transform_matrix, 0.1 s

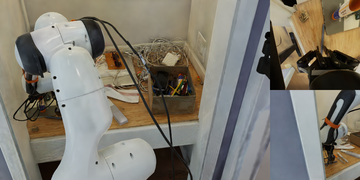R 574 205 30, -2 -2 -100, 99 -16 -1, 28. Camera -445 -40 961, 78 -5 -62, -7 -100 0
matrix: 0.158 0.987 -0.018 0.574 0.987 -0.159 -0.023 0.205 -0.025 -0.014 -1.000 0.030; gripper: 0.028

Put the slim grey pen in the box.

matrix: 0.162 0.987 -0.003 0.582 0.987 -0.162 -0.009 0.210 -0.009 -0.002 -1.000 0.013
